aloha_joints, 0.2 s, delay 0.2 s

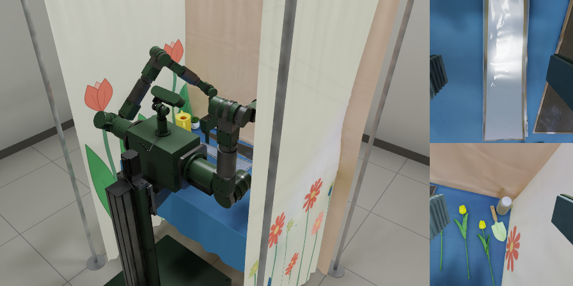R joints 94 84 -82 -108 157 34 7, 431 -384 448, 72 -5 -70, 14 -96 22, 86. L joints -53 103 76 -94 -2 -47 73, 481 140 113, 1 0 -100, 100 -2 1, 86. Camera -865 -1010 1289, 63 53 -56, 64 -76 0
[-0.931, 1.795, 1.326, -1.639, -0.031, -0.827, 1.280, 1.00, 1.647, 1.469, -1.429, -1.879, 2.732, 0.594, 0.125, 1.00]

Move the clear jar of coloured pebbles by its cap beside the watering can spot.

[-0.931, 1.795, 1.326, -1.639, -0.031, -0.827, 1.280, 1.00, 1.295, 1.515, -1.465, -1.672, 2.689, 0.628, 0.493, 1.00]
